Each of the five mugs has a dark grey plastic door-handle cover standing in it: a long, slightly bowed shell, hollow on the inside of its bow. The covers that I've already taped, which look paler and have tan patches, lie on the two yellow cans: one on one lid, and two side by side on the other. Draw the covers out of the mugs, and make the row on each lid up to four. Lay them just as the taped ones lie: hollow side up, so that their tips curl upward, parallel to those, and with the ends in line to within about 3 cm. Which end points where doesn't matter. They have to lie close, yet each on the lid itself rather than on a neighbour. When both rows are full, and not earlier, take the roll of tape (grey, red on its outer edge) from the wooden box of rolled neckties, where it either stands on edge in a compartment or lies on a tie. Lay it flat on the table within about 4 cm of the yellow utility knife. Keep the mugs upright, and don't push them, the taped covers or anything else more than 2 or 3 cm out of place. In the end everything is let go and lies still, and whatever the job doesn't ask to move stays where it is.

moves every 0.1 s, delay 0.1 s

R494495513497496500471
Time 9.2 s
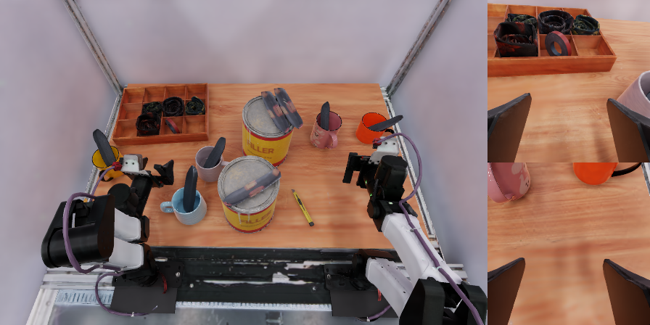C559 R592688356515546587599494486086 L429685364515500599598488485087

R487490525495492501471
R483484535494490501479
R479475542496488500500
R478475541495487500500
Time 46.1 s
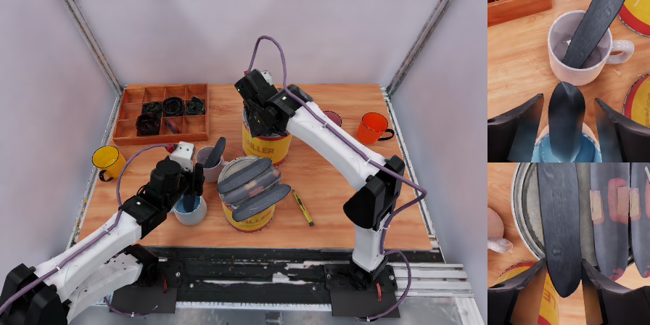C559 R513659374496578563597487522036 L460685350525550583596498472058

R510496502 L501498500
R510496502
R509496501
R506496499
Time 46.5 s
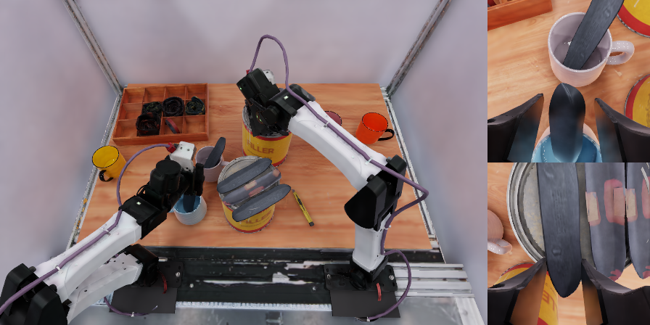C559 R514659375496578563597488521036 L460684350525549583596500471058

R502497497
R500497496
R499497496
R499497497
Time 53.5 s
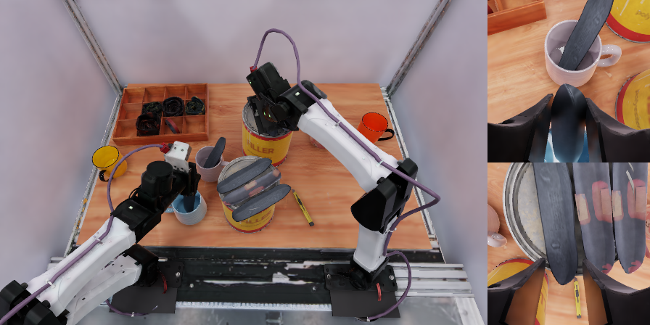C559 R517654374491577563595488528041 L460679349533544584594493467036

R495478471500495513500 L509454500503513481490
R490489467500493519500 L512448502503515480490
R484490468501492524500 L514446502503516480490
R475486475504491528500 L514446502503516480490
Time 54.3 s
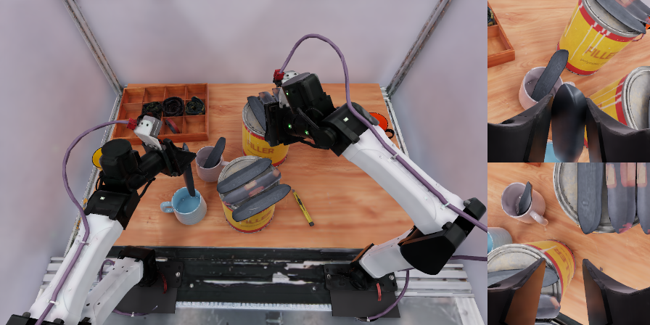C559 R517644356459567562590517541041 L462653352559524577579464450036

R472482479505489531500 L514437502506513479490
R473479479505489531500 L513437501506513479490
R474479479505489531500 L513439500506512479490
R476478479505490531500 L513440498506512480490
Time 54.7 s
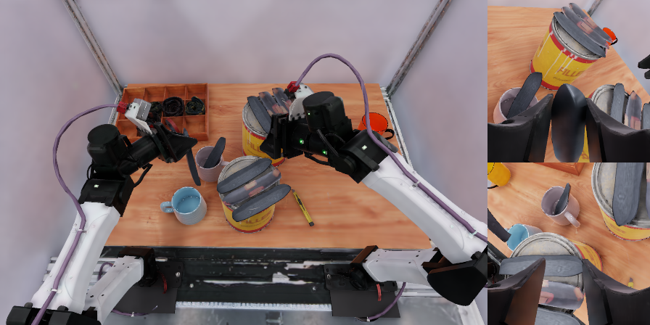C559 R513641347438551560578537550041 L465639354570511571566451443036

R477478479505490530500 L513440496506511480490
R479477479505490530500 L514439493506511480490
R480476478505489530500 L515441491505511480490
R482476477505489530500 L518445488504512480490
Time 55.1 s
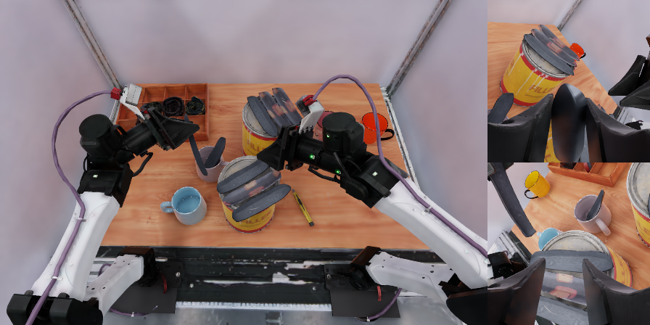C559 R510638339423531556563552557041 L469626355576497564550441437036

R483475475505488530500 L521449485504512480490
R485473474505488530500 L524452481504513480490
R486472473505488530500 L524453479504512480490
R488471471505488529500 L524456478503511480490
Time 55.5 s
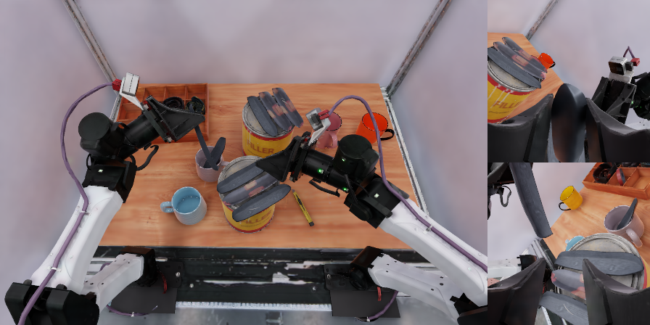C559 R508635332414508551544563564041 L476616351582483555532433432036

R489472472504489527500 L522461479502509482490
R492474477504490523500 L516467484502506484490
R494476480503492519500 L512474488501504487490
R495480483502493516500 L508479492501502489490
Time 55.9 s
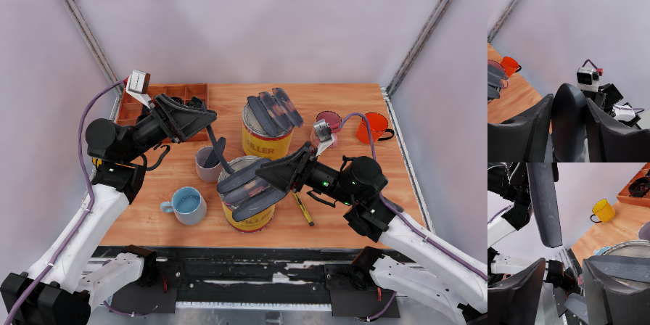C559 R507630325411486544524568570041 L484607345585470544513431429036

R495484484501494513500 L507484493501501491490
R496488487500494510500 L506486494501501492490
R496492490499495508500 L504489496500500493490
R496495492499496507500 L504491497500500494490
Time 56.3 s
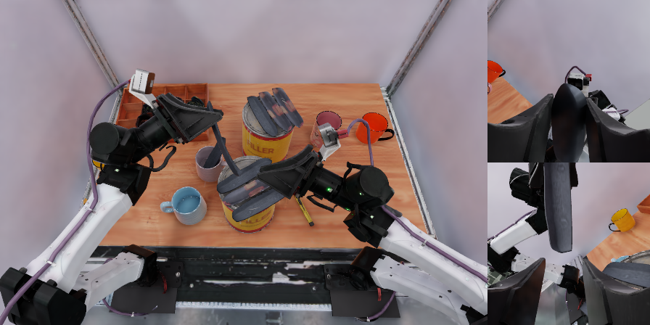C559 R507625320411475539513568573041 L487603342584465540505430429036

R495497491499496506500 L504492498500500495490
R495498492498496506500 L504493497500500495490
R496498494498497505500 L503493498500499495490
R496499498498498504500 L500494499500499496490
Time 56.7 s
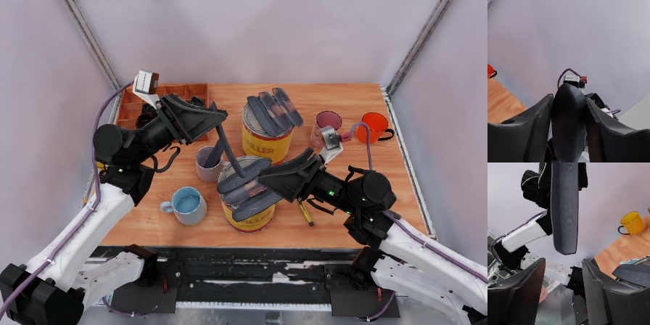C559 R507624317412470536507567574041 L489602340584462539501430429036

R496501500498499503500 L498495501500498497490
R495502501497499502500 L497496502500498497490
R495504502497499501500 L497496502501498497490
R495504502497499500500 L497497502501498498490
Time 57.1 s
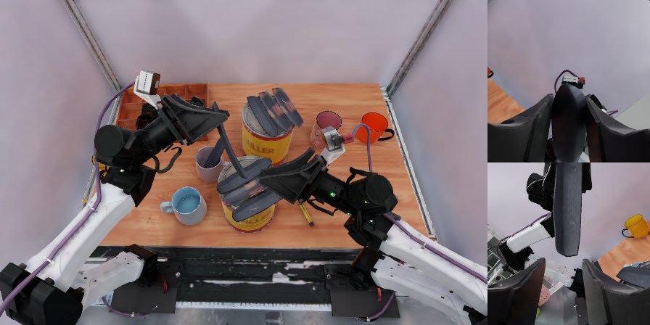C559 R507623317412468535505567574041 L490601339584461538500429429036

R495504502 L498498502
R495505502 L498500502
R496504502
R497503502
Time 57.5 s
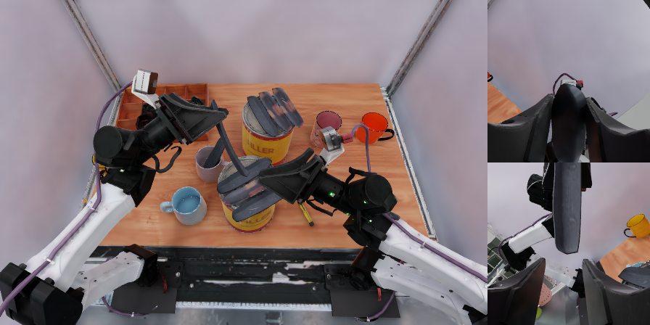C559 R507623317412467535504568573041 L489600340583459539499430428036

R499503501 L500502500
L501502500
L501502500
hold
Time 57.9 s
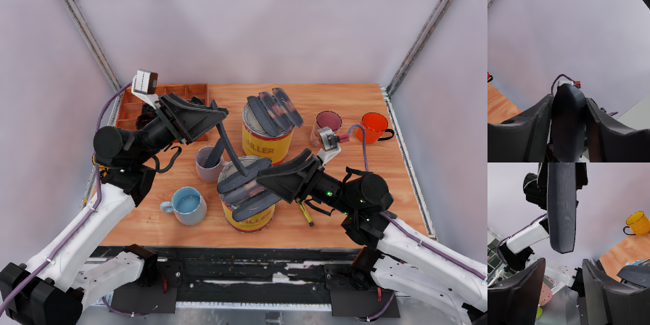C559 R506624317412469535504569572041 L489600340583459539499430428036

hold
hold
R490495502501502499517
R482492504502503498517
R478490506502504498512
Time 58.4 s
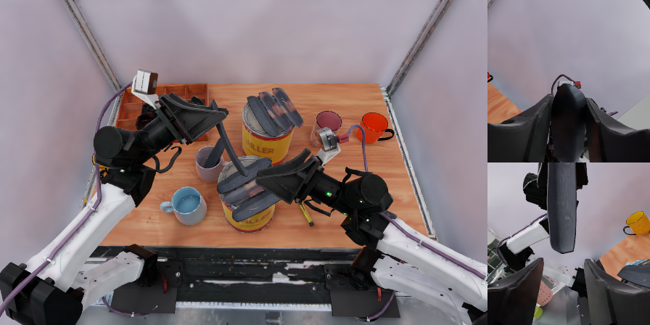C559 R505624316412469535504569572051 L489600340583459539499430428036

R480485510504505498500
R484486513504505499500
R488485511504505499500
R491483508505504500500
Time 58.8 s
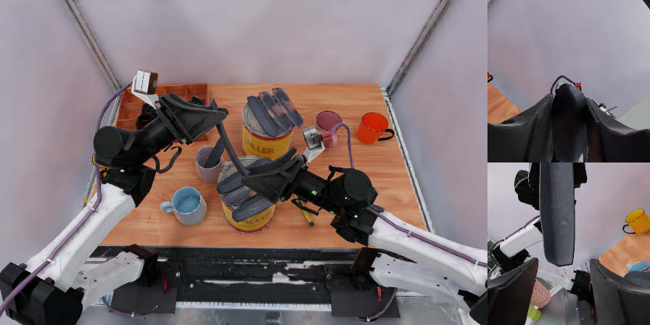C559 R498624318411472537507570571057 L489600340583459539499430428036

R491484506505503500500
R494487505504502500500
R494488505504502500500
R494487505504501500500
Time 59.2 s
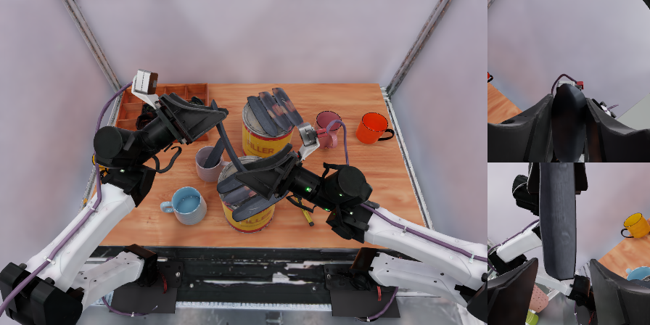C559 R496623320412472538509569571057 L489600340583459539499430428036

R492486505504501501500
R493486504504501501500
R496487503504501501500
R499486502504501501500
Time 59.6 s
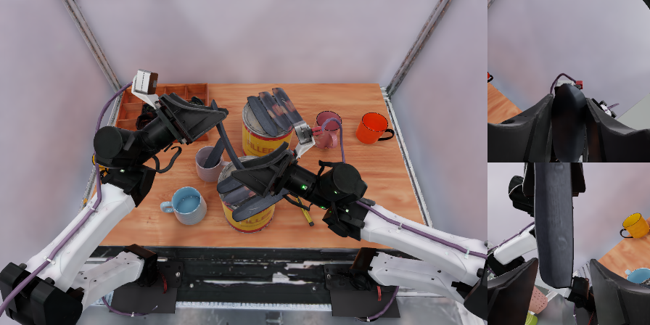C559 R494623321412473538510570571057 L489600340583459539499430428036

R500485502504501502500
R500485502504501502500
R500487502504501501500
R500488501504501501500
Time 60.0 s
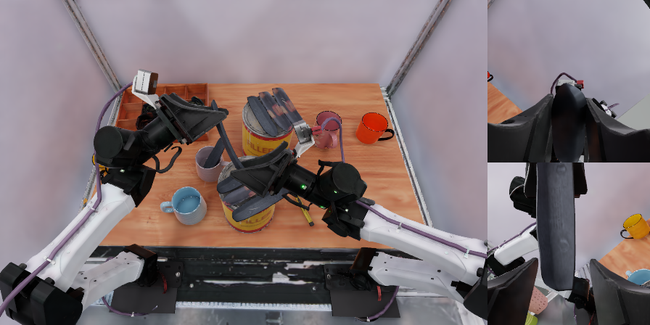C559 R493621321412472538509569572057 L489600340583460539500430429036

R500494501
hold
R499503501
R499502501
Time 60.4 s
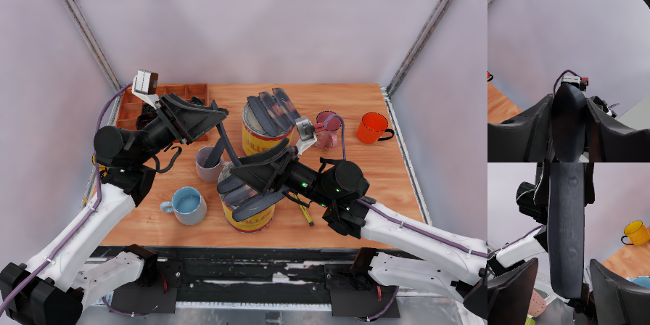C559 R493619321412470538509567574057 L489600340583460539500430429036

hold
hold
hold
hold
R500500500500500500460
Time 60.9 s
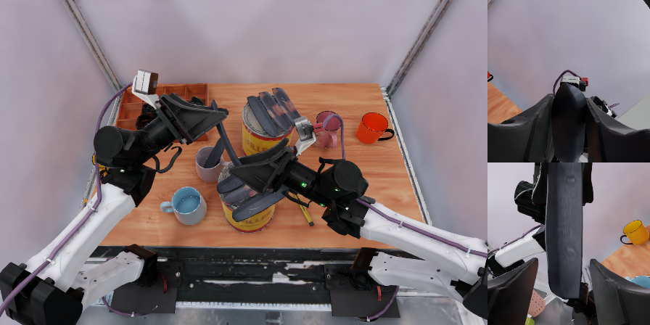C559 R493619321412470538509567574057 L489600340583460539500430429036

R500500500500500500460
R501500500500500500460
R501500500500500500464
R500500500500500500464
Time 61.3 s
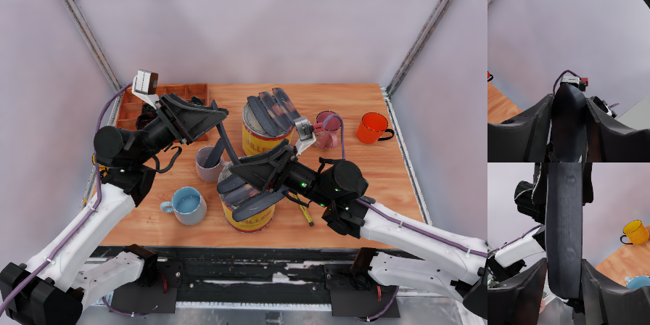C559 R493619321412470538509567574036 L489600340583460539500430429036

R500500499500500500464
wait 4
L500500500500500500523
L500500500500500500523
L500500500500500500523
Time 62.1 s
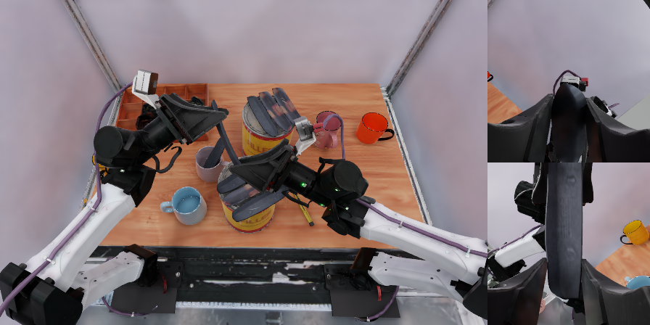C559 R493619321412470538509567574036 L489600340583460539500430429046

hold
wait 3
L491504496
L482509491
L473513486
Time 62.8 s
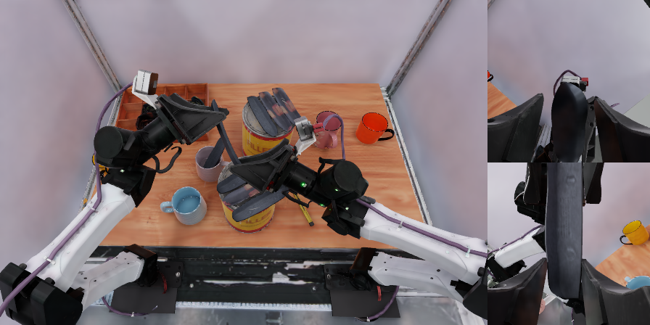C559 R493619321413470538510567574036 L489601340583460540500429429059

L469511480
R509509509499502496490 L479514486505501504500
R518517518499504492490 L491522496507500509500
R525526525499506488490 L499529505507498513500
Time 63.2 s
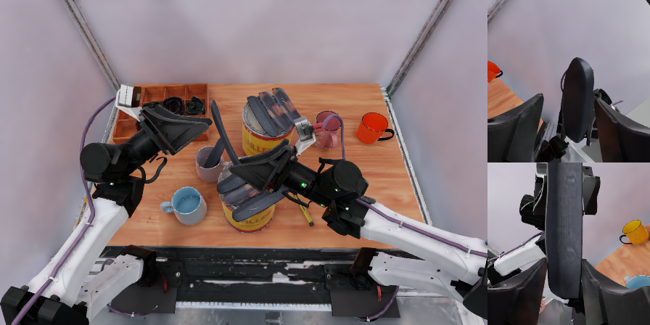C559 R494619322413471539511567574036 L480606338582461543503429430059

R520526521498505490490 L501525506506498511500
R515531520497504486490 L500531511507495513500
R513536521495503482490 L499539516507494516500
R514535524495504481490 L498540518507493517500
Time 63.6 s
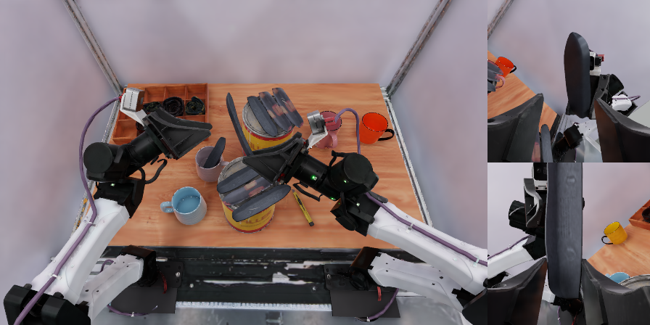C559 R500623328414477545521565573036 L480613340584467543512434426059

R513528525495505481490 L498545521507493518500
R509520522496503481490 L497547521508492519500
R507516520497503482490 L497544519508493518500
R505521523495504480490 L496545519508493519500
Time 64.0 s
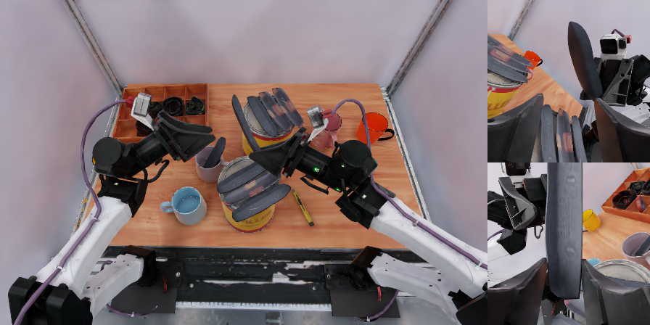C559 R504629336414493551536563569036 L480624345585477548527441424059

R503527524494504479490 L495546520509493520500
R502526522494504480490 L495542519508493519500
R503526524494505480490 L494545520508493519500
R504526525494507479490 L493546521509492520500
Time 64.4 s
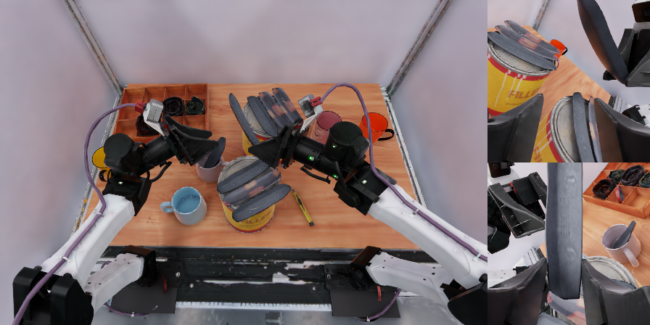C559 R504632341416509553548557566036 L480636350585488551540451423059

R505522524496507481490 L493541518508493518500
R505523526496508480490 L493543518508493519500
R506525526495508479490 L493542518509494520500
R505521523495507481490 L494537516508495518500
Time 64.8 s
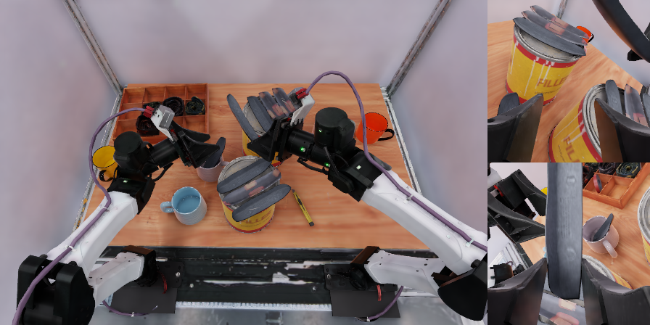C559 R504637347421525557560550562036 L478648356582499557553463423059

R505522524495508480490 L493541517508494519500
R506524524495508478490 L493542516509494520500
R506521520496507481490 L495535513508496517500
R505522520496507481490 L495535513508495518500
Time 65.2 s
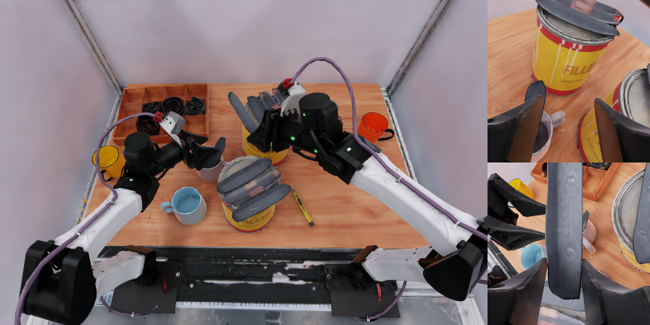C559 R504640355431539561573540556036 L476660361578510562562477425059

R507523517496506481490 L495530513509495517500
R506519518496506482490 L495529512509496517500
R505516513497505486490 L496522509507497513500
R506516510496505487490 L496516509507497511500
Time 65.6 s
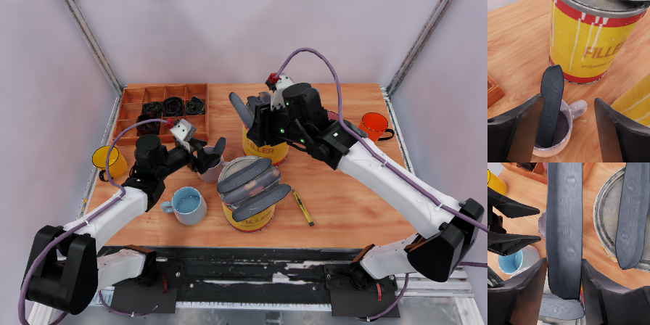C559 R505644360442551563581529552036 L474670364572519566569490428059

R506514508497504489490 L498511508508498509500
R504511510497504490490 L499510507507499508500
R503511509498504491490 L499509507507499507500
R503511508497504491490 L499505506507499506500
